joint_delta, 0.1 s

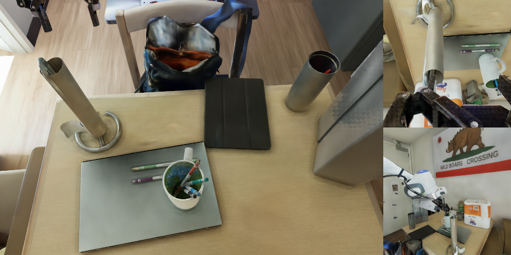R joints -34 4 11 -124 25 152 -47, 612 -224 332, 48 5 -87, -5 100 3, 88. Camera 1013 -17 667, -45 2 -89, 6 100 -1

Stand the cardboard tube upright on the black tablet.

R500523483527442495561501
